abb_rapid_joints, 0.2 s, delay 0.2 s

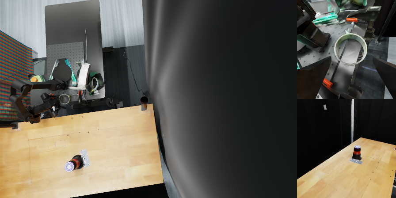R joints -31 107 51 -77 -15 -143, 128 -26 30, -43 57 -70, 90 36 -26, 86. Camera 355 656 1259, -16 1 -99, 7 100 0
MoveAbsJ [-31.4,107.3,50.8,-77.1,-15.2,-143.4], vmax, fine, tool0;
g_MoveTo 85.7;

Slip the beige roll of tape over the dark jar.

MoveAbsJ [-28.4,106.4,43.1,-69.6,-17.3,-141.5], vmax, fine, tool0;
